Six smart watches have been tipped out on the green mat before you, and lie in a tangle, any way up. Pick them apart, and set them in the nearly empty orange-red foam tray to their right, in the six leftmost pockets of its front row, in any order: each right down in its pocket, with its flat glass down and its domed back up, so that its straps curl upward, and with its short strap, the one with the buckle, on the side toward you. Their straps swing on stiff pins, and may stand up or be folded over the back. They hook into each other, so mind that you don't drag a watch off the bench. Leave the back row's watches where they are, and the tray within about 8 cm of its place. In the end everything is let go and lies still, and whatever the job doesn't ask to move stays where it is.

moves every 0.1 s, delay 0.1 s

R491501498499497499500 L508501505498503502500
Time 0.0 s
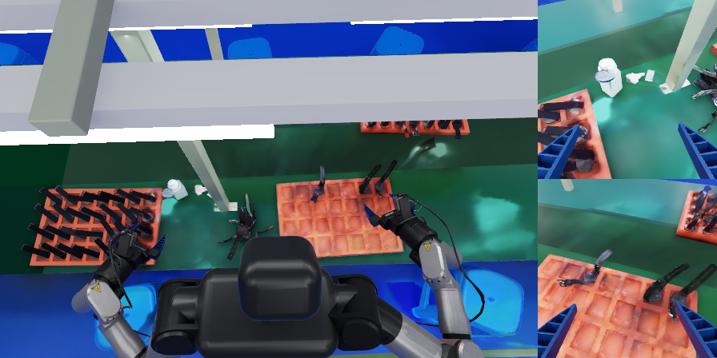C570 R596778328467558574592504538102e611722212 L392779301530555578594498465102e411755199

R482501496498493498500 L516502510496505505500
R462504492497486495500 L534505519493512510500e475485502
R449506489496480494500 L547508525491517513500e461479510
R438508486495477494500 L559514521489521514500
R437508487496476494500 L562515519489523514500
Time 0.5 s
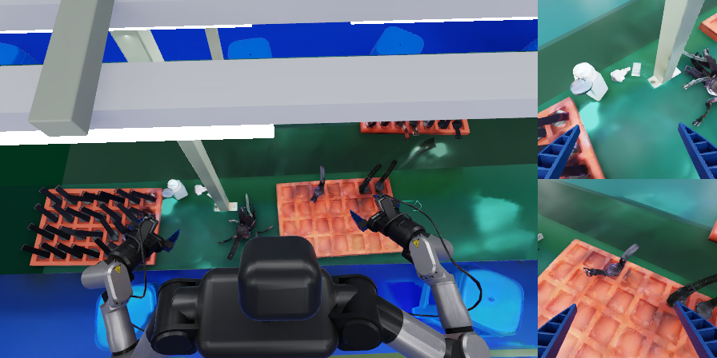C570 R577780324454565560580500560102e614720218 L410783309533571562584507446102e400750207

R435510486497474495500 L564518513489525514500e454481552
R437512487498474496500 L563521508489525513500e456476562
R437513487498475497500 L561526497488526511500
R437514487498475498500 L560527493489526510500
R438516487499475499500 L555528489490523508500e497498564
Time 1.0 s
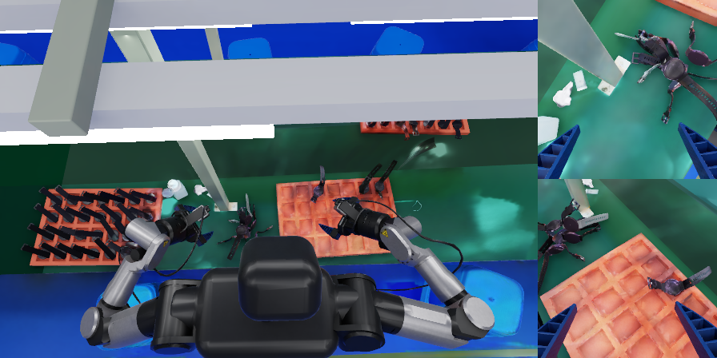C570 R545787316438571532546500589102e618720237 L441795311537588529552507415102e385745233

R439517488500475500500 L552527486491522506500e504500558
R440517490500476502500 L536521488494517504500
R442516491501478502500 L525513492496511502500
R458512494501484502500 L511507496498505501500e499492516
R471508495500489502500 L504502499e492484511
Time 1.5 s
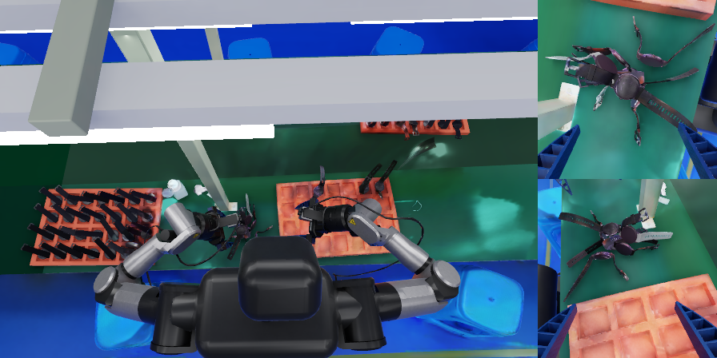C570 R518796310429570506508500600102e612735256 L459804305537592511529500404102e386746253

R487505499500495501500 L498500500
R495501500
hold
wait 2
L503500500501506502500
L506501500501512504500
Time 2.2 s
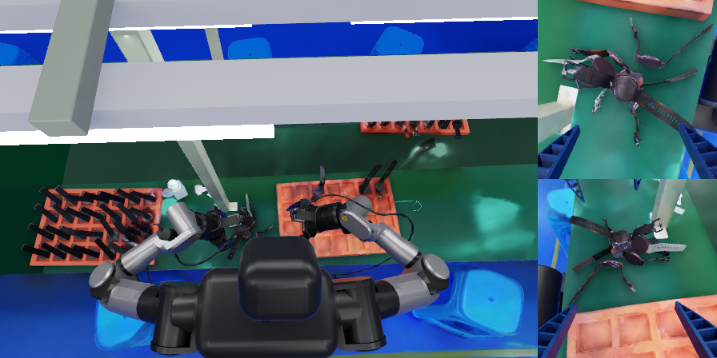C570 R515797310428570503504500600102e609738260 L458805305535593510525501403102e386743258

L512502501502524508500e509492537
L517503501503534511500e516489549
L518503503503539512474
L521504503501541511474
L522506503499542509460
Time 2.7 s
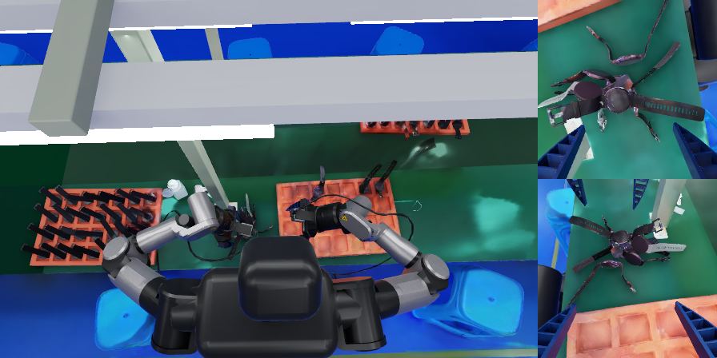C570 R515797310428570503504500600102e609738260 L464806305521598498473504404085e394740275

L523507502498543508460e537479549
L520508502496542508468e541477545
L520509503495542507487
L520511503493542505500
L521512502491542504500
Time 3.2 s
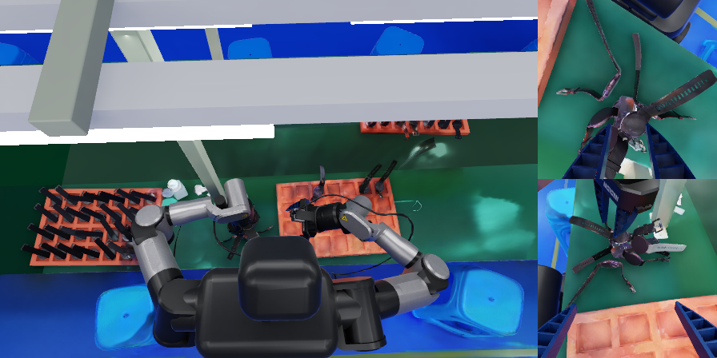C570 R515797310428570503504500600102e609738260 L475811306500598481413491452035e415734295

L519512502490539503500
L518512502489537502500
L513510502492526501500
L509507502495516501500
L504503501497508501500e516493503
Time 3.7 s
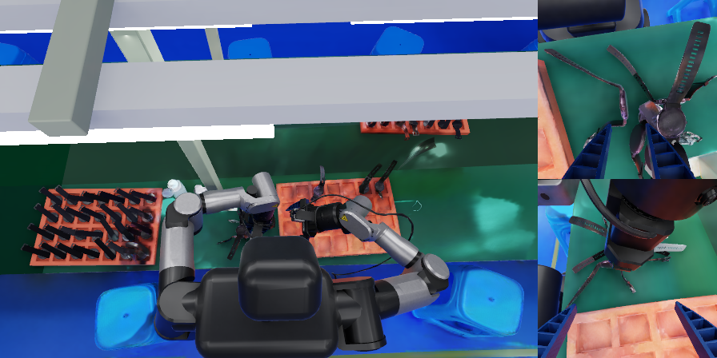C570 R515797310428570503504500600102e609738260 L484817306482594470402486514035e438731303

Le507493502
hold
hold
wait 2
L500506498501500499500
L499512497501500498500
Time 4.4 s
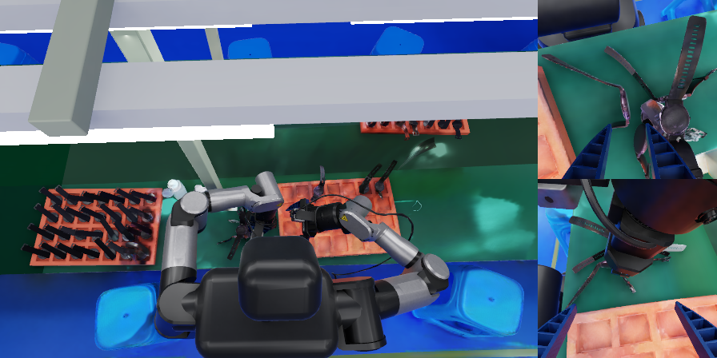C570 R515797310428570503504500600102e609738260 L485817306481593470403486519035e441729304

L496522495501499497500
L495529494502499496500e493502499
L494527492e497499500
L493521495
L497514497
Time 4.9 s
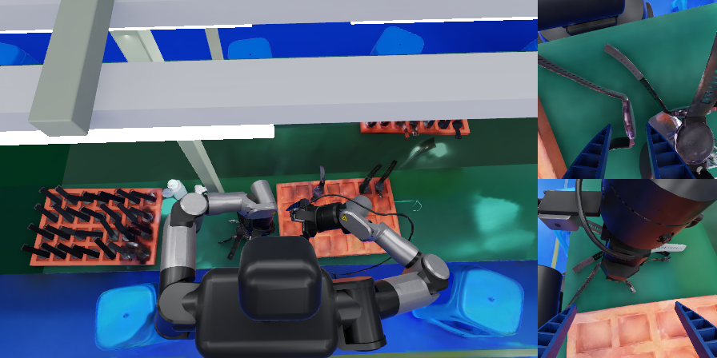C570 R515797310428570503504500600102e609738260 L483829304486595472402490517035e439731303

L498510496
L499505498500500500465
L499503499500500500465e503492503
L500502500500500500479e504490504
L499501500501501500485
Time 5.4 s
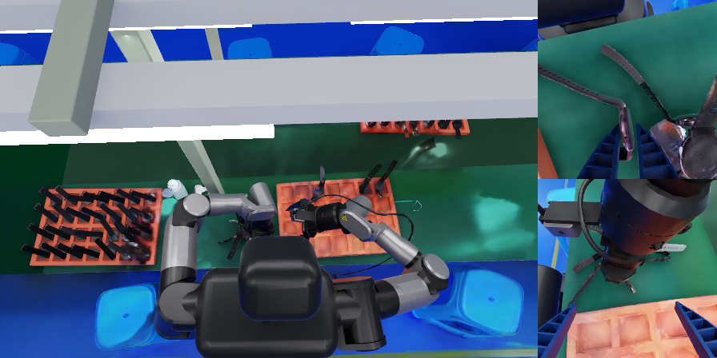C570 R515797310428570503504500600102e609738260 L483832303486595472402490517016e440731303

L499501500501500500485
L500502500500500500485
L500498500
L499494500
L499483500
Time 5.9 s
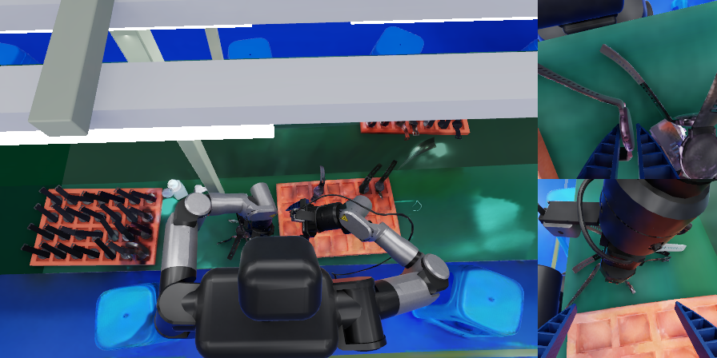C570 R515797310428570503504500600102e609738260 L483831303485595472402490518016e441729304

L500473501
L501465501e494470508
L501462501e495467508
L499470503
L499479502
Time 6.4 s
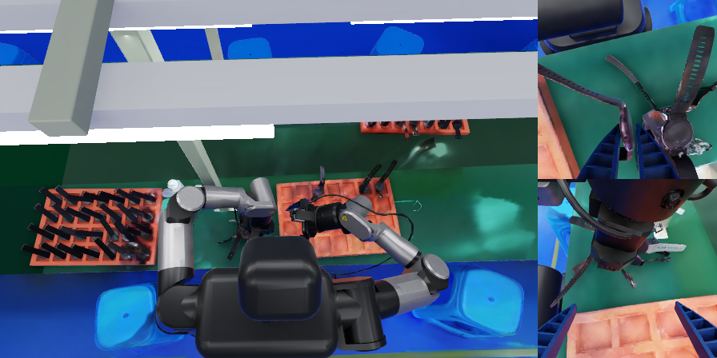C570 R515797310428570503504500600102e609738260 L483816303486595472402490518016e438720306

L500489500
L500495500
hold
hold
hold
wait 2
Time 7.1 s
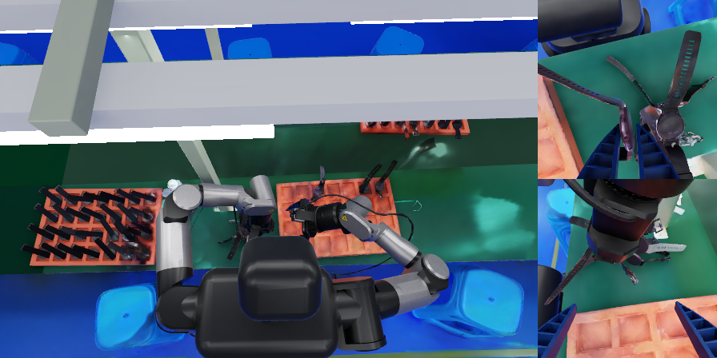C570 R515797310428570503504500600102e609738259 L483813303486595472402490518016e437717307

hold
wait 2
R502498500498503506500 L505492501503500498490
R505495499496506511500 L510485503506500497490
R514494497490512521471 L522470508514500493490
R518491496486516531471 L531460511520499490490
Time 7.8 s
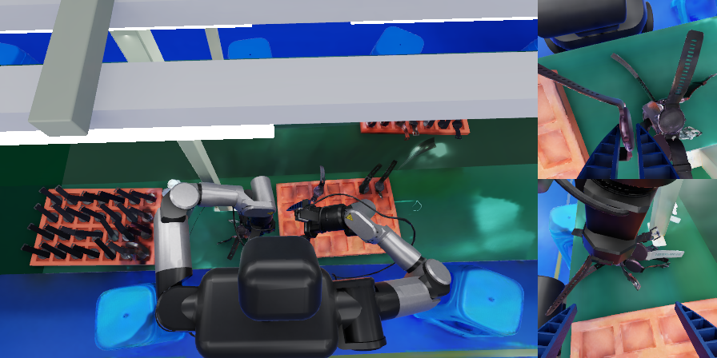C570 R515794309420559504508505600097e609740254 L486809303489597478402492516016e436713307

R524497497482517533469 L538459513523500487490
R523497496481514534484 L541464514525500486490
R517499499486510525492 L532475509519500489490
R512502501491507516500 L522485505513501493490
R506500501496503508500 L511495503507501497490
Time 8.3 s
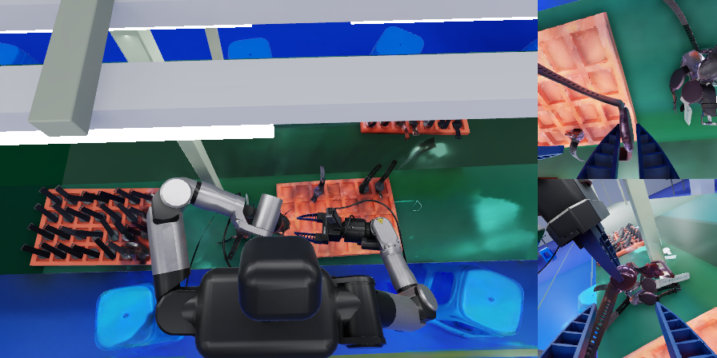C570 R523790307402511514517539591061e602751240 L503792310510598517401508512016e436699307

R503502501498501502500 L504499500
hold
hold
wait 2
R494500501
R487501502
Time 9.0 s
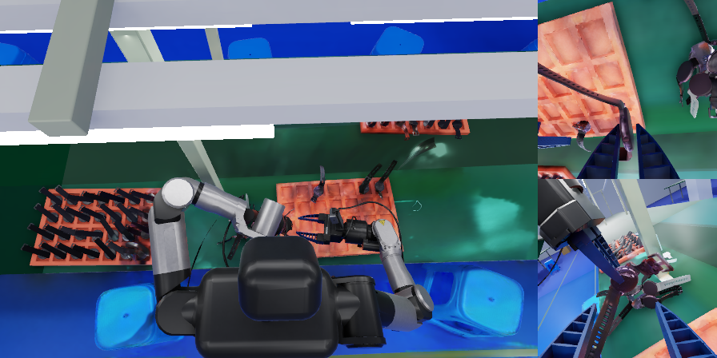C570 R523791307402509515517541590061e599754240 L504792310511598519401508513016e437699307

R475502502499501501500
R467503503498501502500
R466502503
R470502504499500501500
R477501503
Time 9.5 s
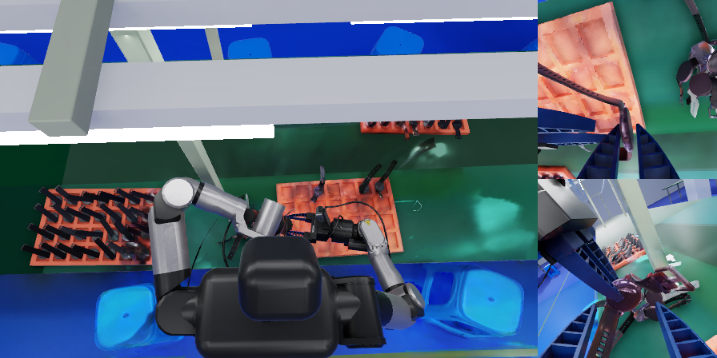C570 R510793309402508516518543588061e595757241 L504792310511598519401508513016e437699307

R481500501
R487500501
R491500501
R495500501501500500460
R497500500501500500460
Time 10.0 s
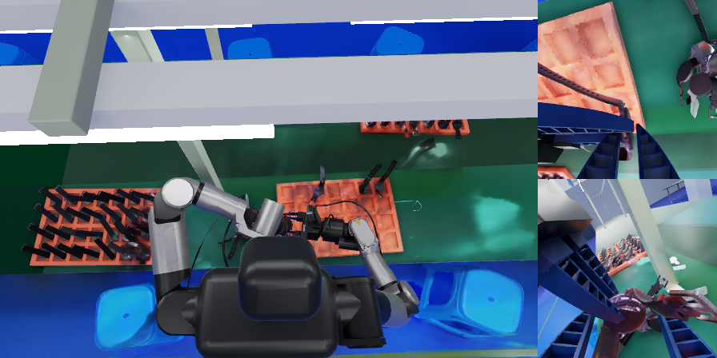C570 R504793310402508516518543588048e593759242 L504792310511598519401508513016e437699307

R499500500500500500460
R499501500500500500460
R499501500500500500460
R499500500500500500460
hold
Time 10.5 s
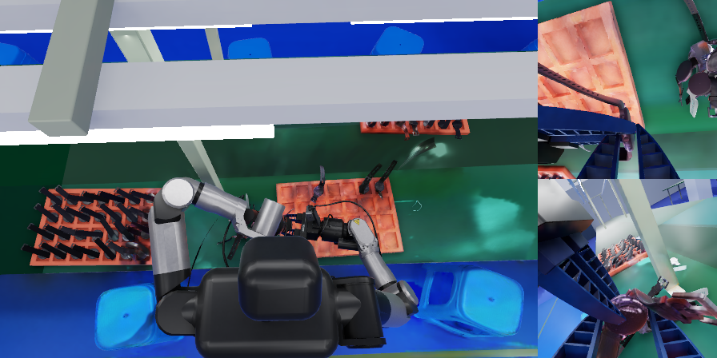C570 R503793310402507516517543589044e592760242 L504792310510598519401508513016e437699307

hold
L500499500500500500516
L500499500500500500516
L500499500500500500513
hold
L498492499
L497484497
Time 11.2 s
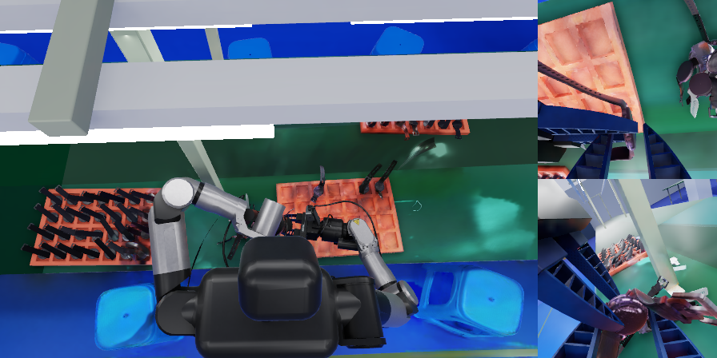C570 R503793310402508516518543588044e593759242 L504791309511598519401508513030e436698307

R508500499505499496490 L488475498
R516501498511498492490 L478471498
R533504498522496484490 L457480502499500501500
R544506496529494478490 L441492504498500501500
R552507496533491475490 L430504506497498502500
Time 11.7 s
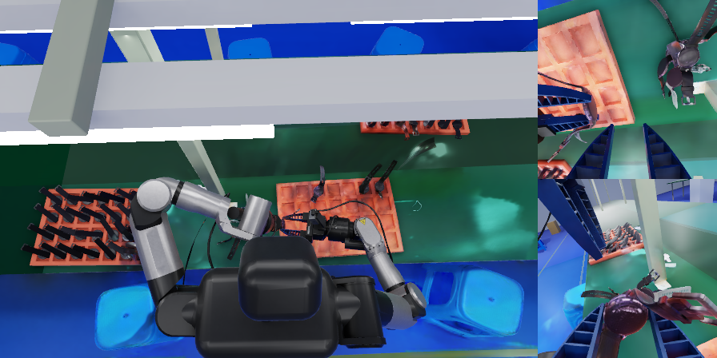C570 R512794309403520514518518597044e598755240 L492781309510598518401508515030e423691302

R553508494534487473490 L426510505496498502500
R555509494533484473490 L424514505496498502500e435511459
R554509494532481474490 L424516505496498502500e441513454
R555511494530479474490 L428517505496498502500
R555512494528477474490 L432517505497497502500
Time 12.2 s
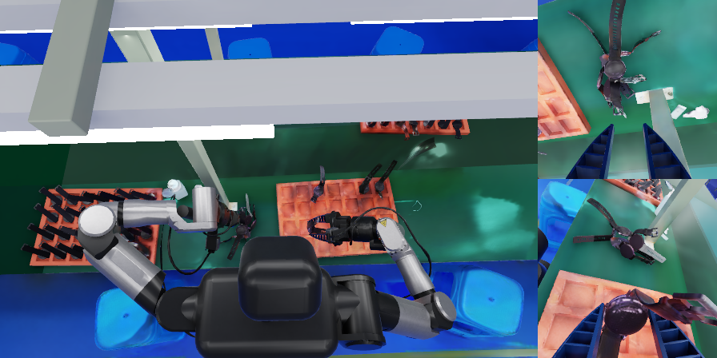C570 R541799306420559512477452585044e610739235 L452786313507599512401505515030e392693284

R555513494526474474490 L448514502497497501500
R554514494524472475490 L464511500498498501500
R554515494521469475490 L483506500
R555516493519468475490 L493503499
R554516494516466476490 L498501500
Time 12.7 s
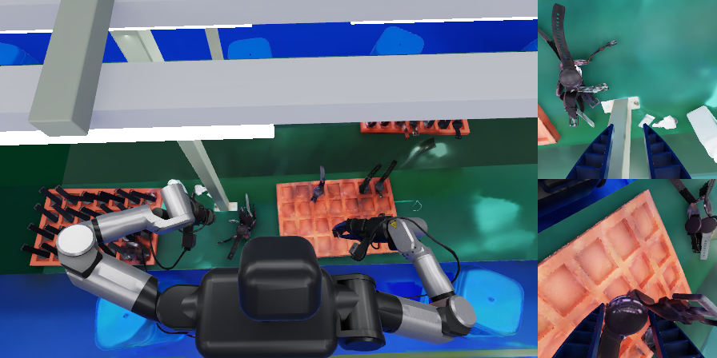C570 R569807303449586508419449530044e616728234 L437790314506599510401504513030e383693273

R554518493513465477490
R555519494510463477490
R555520493508462477490
R551520494505463479490
R549520494502465480490
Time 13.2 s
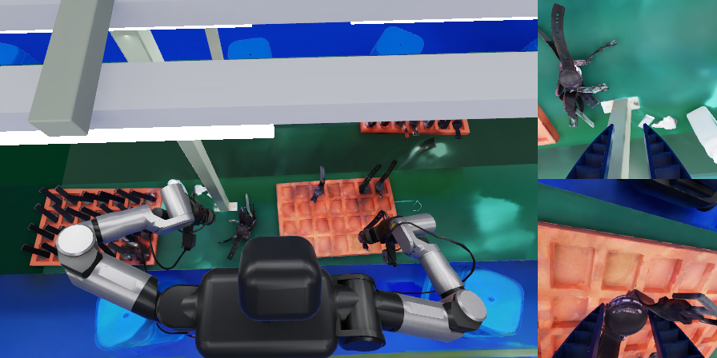C570 R596817300485599502409487460044e618722237 L436791314505599510401504513030e383693273

R536515497500474485490
R524510498499483491490
R512504499500492496490
R506501499
R502500499
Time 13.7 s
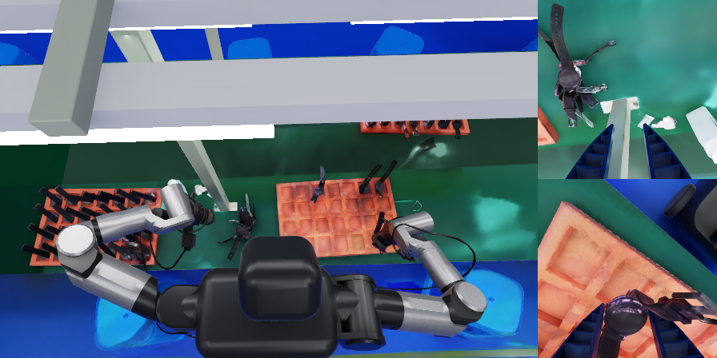C570 R607822299499600500423499436044e619721240 L436791314505599510401504513030e383693273

R502500500
R502500500
R502500500
hold
R501504500
R500508500499501500490
R499514500498502501490
R499518501497501501490
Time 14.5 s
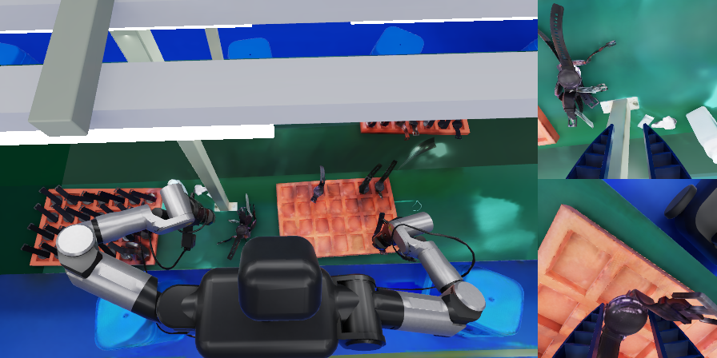C570 R608824299500600499422499437044e618722240 L436791314505599510401504513030e383693273

R499517500
R498514501
R499510501
R498507501
R499503501
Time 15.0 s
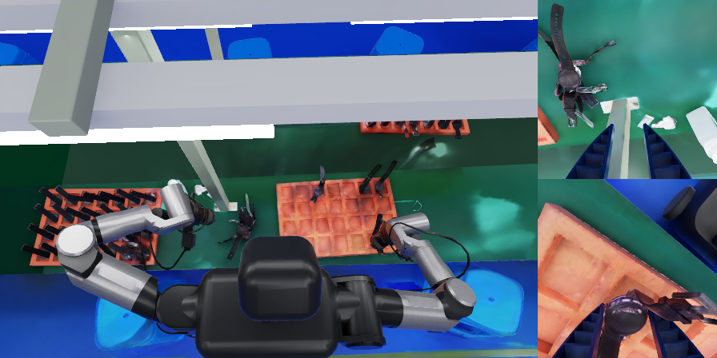C570 R608831299499600497422497437044e617727242 L436791314505599510401504513030e383693273

R499502500
R499501500500501500514
R498500500500501500513
R498500500500500501512
hold
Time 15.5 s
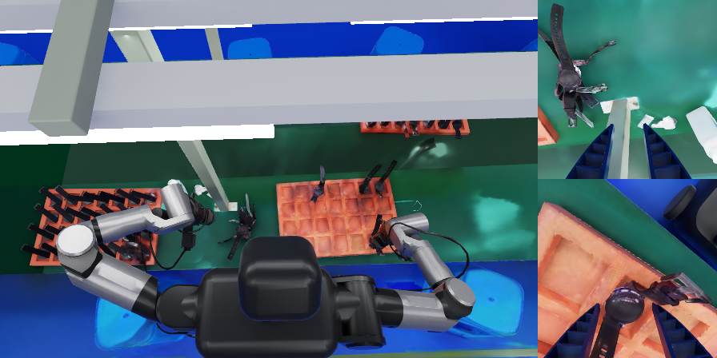C570 R607831299499600497422497437056e617726242 L436791314505599510401504513030e383693273

R500490500
R499479500
R501458501
R501443500
R492444502500495499500
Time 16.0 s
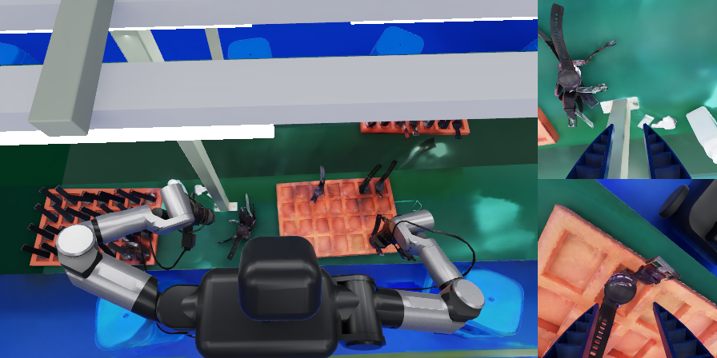C570 R607816300497600497421496439056e619719242 L436791314505599510401504513030e383693273

R481452501500492499500
R458472502500485501500
R443488504499480502500e499496525
R431497505499477504500e496513533
R430499508500476503500
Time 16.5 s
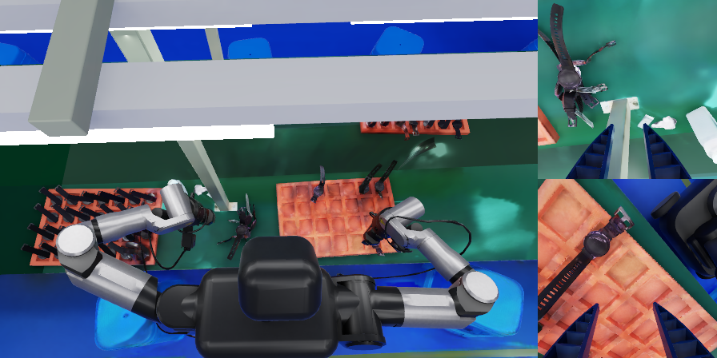C570 R589803300497600495437494423056e620710248 L436791314505599510401504513030e383693273

R426502508500475504500
R423502509500475505500e479536546
R424502508501476505500e473529550
R427502508501476504500
R426503506500475504500
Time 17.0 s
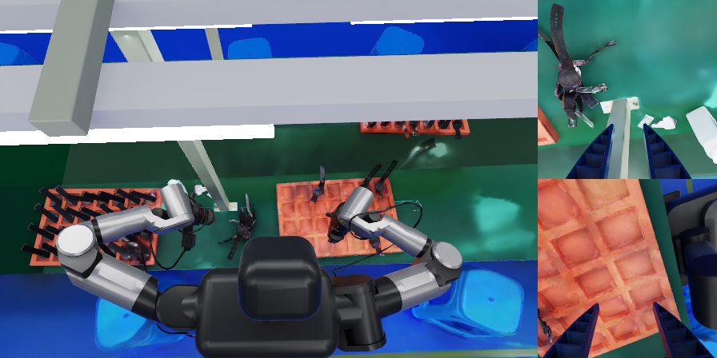C570 R549805304493600493479491403056e608727271 L436791314505599510401504513030e383693273

R426503507500476505500
R428504507501476504500
R429505507502476504500
R429506506501476504500
R429506506501477504500e442497535
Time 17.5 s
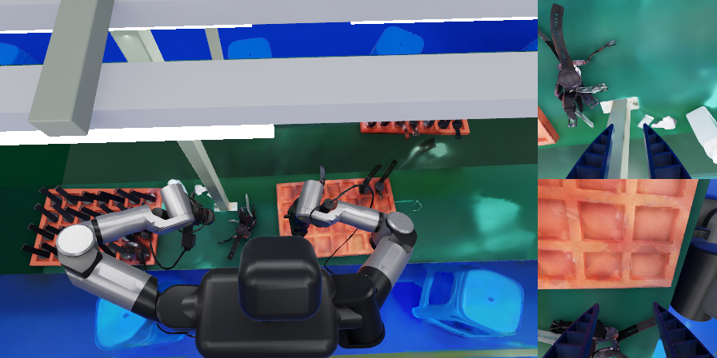C570 R516808307489599490518492402056e586736291 L436791314505599510401504513030e383693273

R429506506501478504500e440490532
R431507507502477504500
R433507506502478504500
R436507504501480504500
R453505503501486503500e453485508
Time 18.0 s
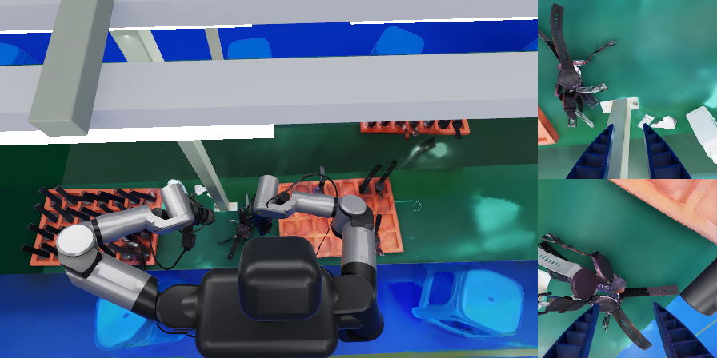C570 R477812310486598487560499420056e555735303 L436791314505599510401504513030e383693273

R468504503501491502500e467481507
R488502506502495500500
R496500502
hold
hold
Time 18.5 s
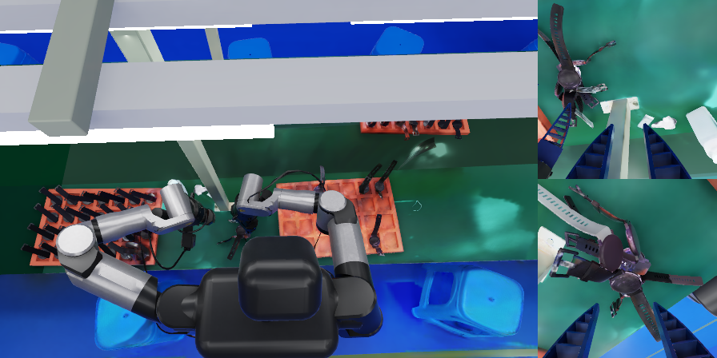C570 R469812311485598487566500425056e543731304 L436791314505599510401504513030e383693273

hold
R500507499499500499500
R499513499
R499522498498501499500
R499529498e488503497
R499528497499502499500e489501498
R501523500
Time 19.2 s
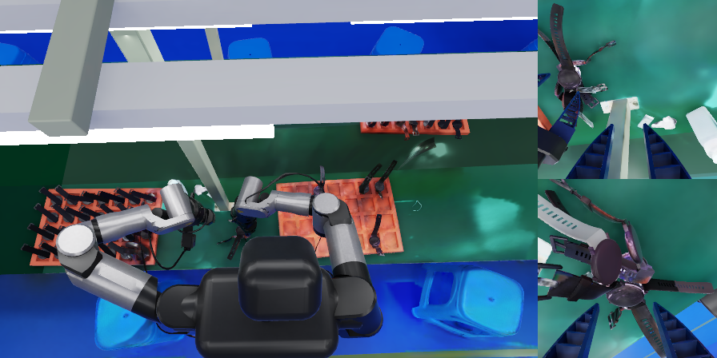C570 R468822310485598485565498424056e540733303 L436791314505599510401504513030e383693273

R500515499
R500510498
R500505499499500499460
R500503499499500499460
R500501500500500500460
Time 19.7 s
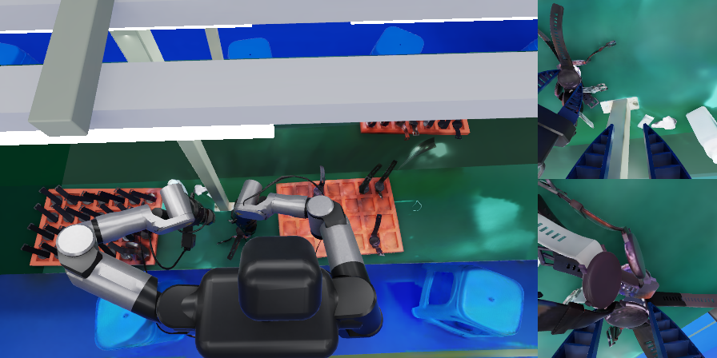C570 R468827310487598485564497424044e537734302 L436791314505599510401504513030e383693273

R500501500500500500460e500494503
R500501499500500500460e499493503
hold
R501497500
R501494500
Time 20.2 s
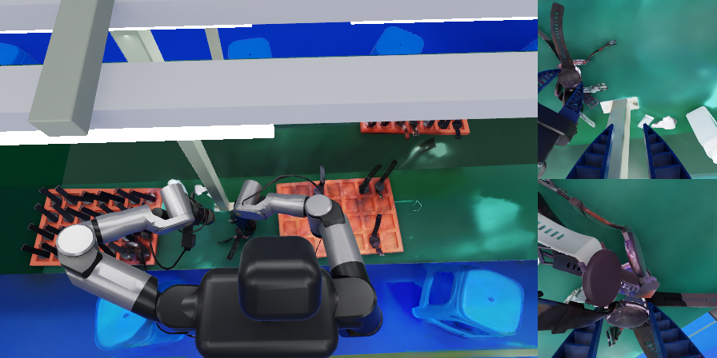C570 R468827309487598485565497424044e537732303 L436791314505599510401504513030e383693273

R500482501
R499473501
R498465501
R498462500
R498469501
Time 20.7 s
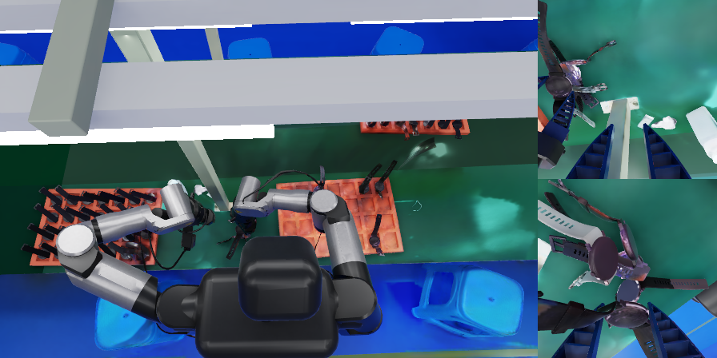C570 R469817309487598485564496424044e539728305 L436791314505599510401504513030e383693273

R498478501
R499489500e501485505
R499495500e500488503
hold
hold
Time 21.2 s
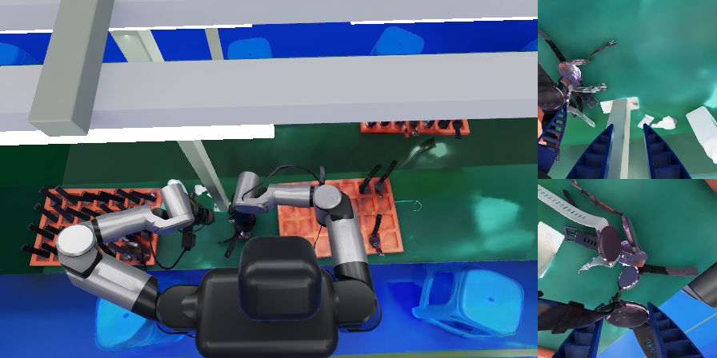C570 R468809310487598485565497424044e540722307 L436791314505599510401504513030e383693273

hold
hold
hold
hold
hold
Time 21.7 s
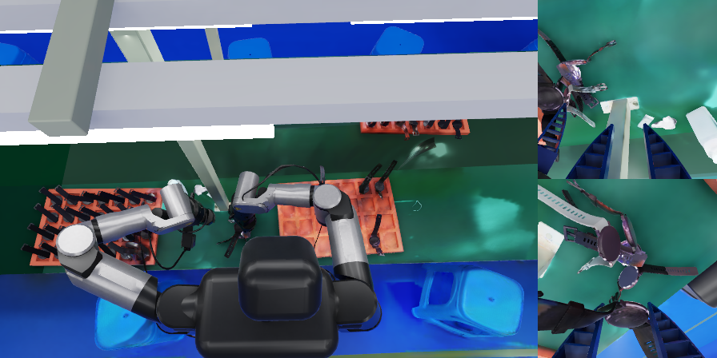C570 R468809310487598485565497424044e541721307 L436791314505599510401504513030e383693273

hold
R510499499500507499490
R521497499500513497490
R542495497501525494490
R557492494502535492490
R568492492502540492490 L504502503502507500500
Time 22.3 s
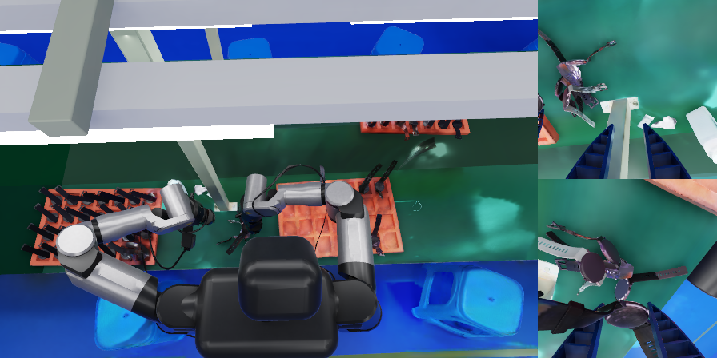C570 R480807309489599490538495408044e552718308 L436791314505599510401504513030e383693273

R571493491502542492490 L508503507503514499500
R573497491503543493490 L517508508506527499500
R572499491504544494490 L522512510510536499500
R573503490504544496490 L526519501512542499500
R573505490504544497490 L527524494513543500500
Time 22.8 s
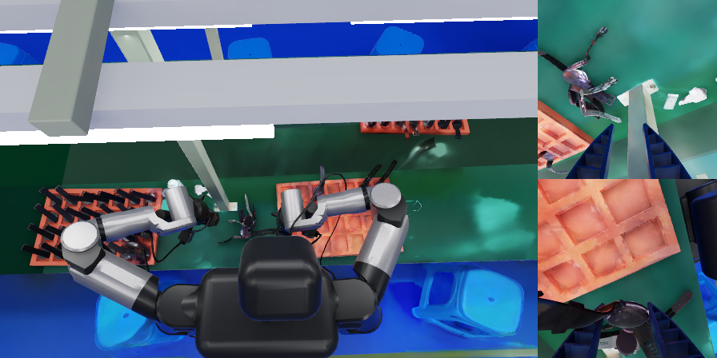C570 R515805307497600502458501409044e581711303 L443794318513597519417500556030e384696275

R573508488505544497490 L529531481514543502500e498528502
R572510489506544498490 L529535474516543503500e497535500
R572513487506544500490 L529538463515540504500
R572516488507544501490 L527539458515537505500
R572519487507543501490 L521531464510527503500
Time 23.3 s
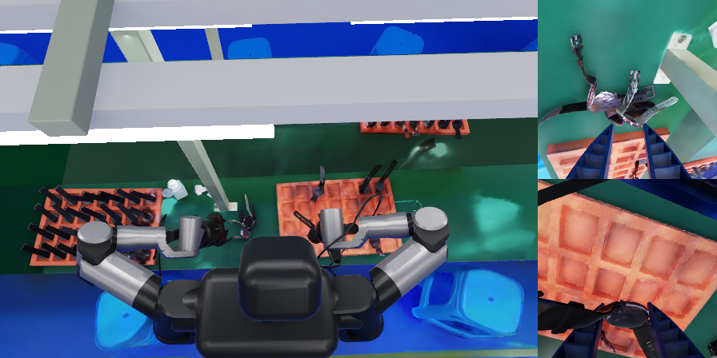C570 R552809304505599514405509471044e606708283 L457810309526590533480471594030e383710275

R572521487507543502490 L513522472505517502500
R568522487507541503490 L506510487503508501500e497518490
R567523488507539503490 L502504494e496512490
R550519490505528502490
R535513492503518500490
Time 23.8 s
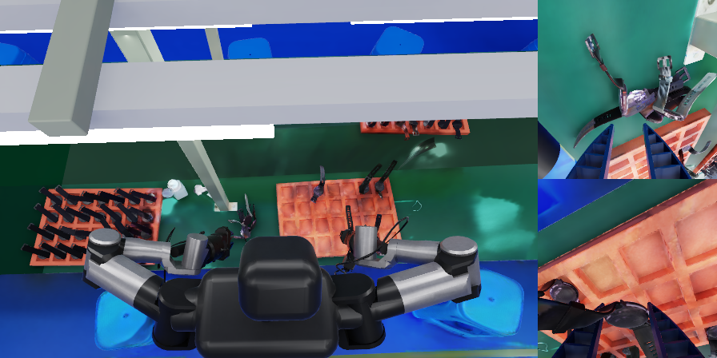C570 R584819300512597523410501543044e617703264 L461817300531588534501463593030e383721273

R515506496502508500490
R506502498
hold
hold
hold
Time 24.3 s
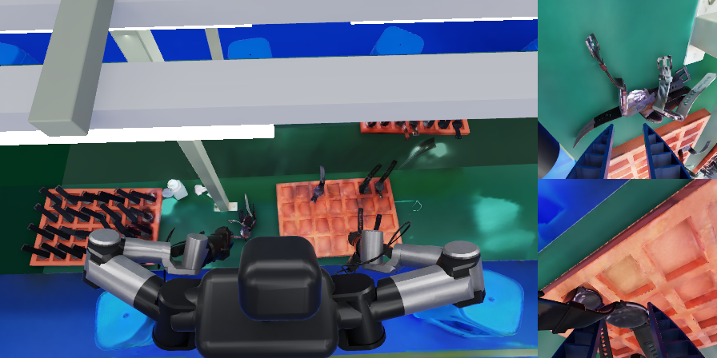C570 R590821298514596523415500553044e618704261 L461817300531588534501463593030e383722273

R500504500 L501506501
R499508500 L502512503501499500500
R498515500499500500490 L506521504
R498520499 L508527505501499499500
R499519499 L508525506e506528493
R499516498 L507521505e505525491
